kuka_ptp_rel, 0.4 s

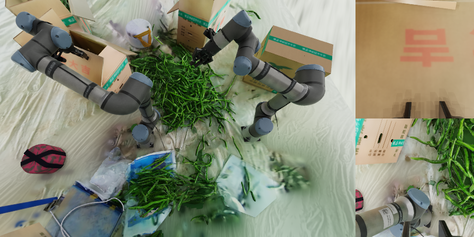R joints -24 -91 -73 -72 108 65, 293 83 557, -6 61 -79, 8 -78 -62, 33. L joints -29 -90 -65 -114 69 -91, 423 748 507, 32 -17 -93, 47 88 0, 33. Camera -295 231 1208, 37 -5 -93, -6 -100 3

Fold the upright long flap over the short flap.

R: GRIP(33.1)
L: PTP_REL {A1 -2.46, A2 -0.30, A3 -2.27, A4 3.26, A5 1.81, A6 -2.85}
L: GRIP(32.4)
